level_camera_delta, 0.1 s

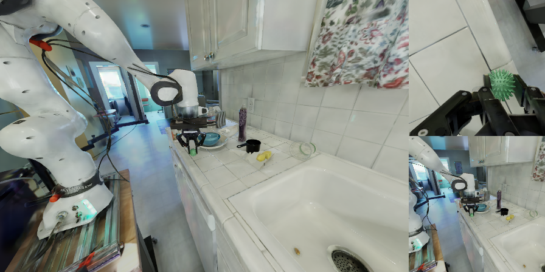R -74 299 540, 0 100 0, -100 0 1, 31. Camera 585, -3 38 92, 100 7 0

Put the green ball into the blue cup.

R502498503500501501469
